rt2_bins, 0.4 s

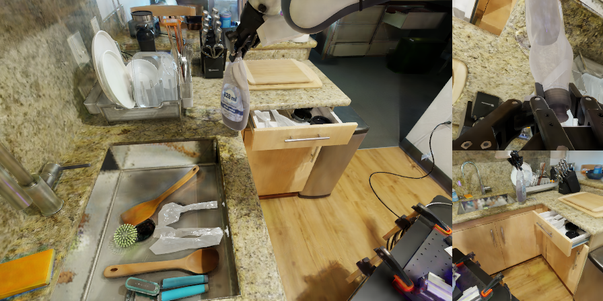R 778 195 440, 50 1 -87, 0 100 1, 30. Camera 262 617 680, 58 -44 -68, -59 -81 2

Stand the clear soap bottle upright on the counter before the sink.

0 92 154 128 128 127 83 254
